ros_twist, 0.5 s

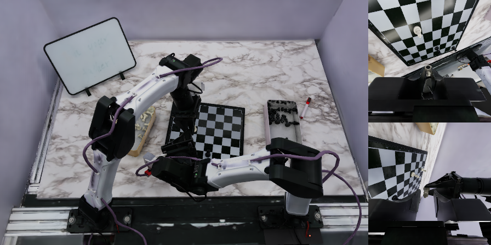R 236 22 118, 91 13 -40, 36 24 90, 39. L 264 13 118, -21 -30 -93, -23 -91 35, 19. Camera -169 45 953, 48 -1 -88, -2 -100 1

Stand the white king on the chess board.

right_twist: {linear: {x: 0.003, y: -0.002, z: 0.000}, angular: {x: 0.00, y: 0.00, z: -0.01}}
right_gripper: {position: 0.000}
left_twist: {linear: {x: -0.001, y: 0.000, z: 0.001}, angular: {x: 0.01, y: 0.01, z: 0.00}}
left_gripper: {position: 0.000}
